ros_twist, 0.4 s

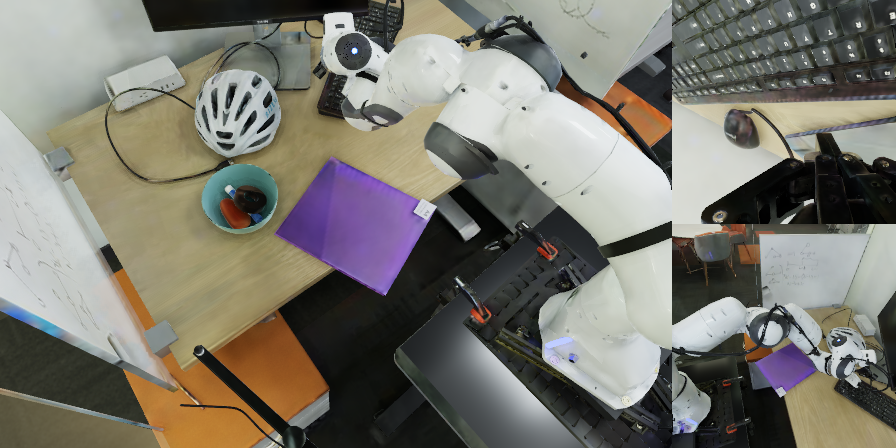R 856 -109 76, 62 -35 -71, -2 89 -45, 1. Camera 121 510 987, 34 -30 -89, -65 -76 1

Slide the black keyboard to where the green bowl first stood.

twist: {linear: {x: -0.001, y: 0.000, z: 0.001}, angular: {x: -0.01, y: 0.00, z: 0.00}}
gripper: {position: 0.000}
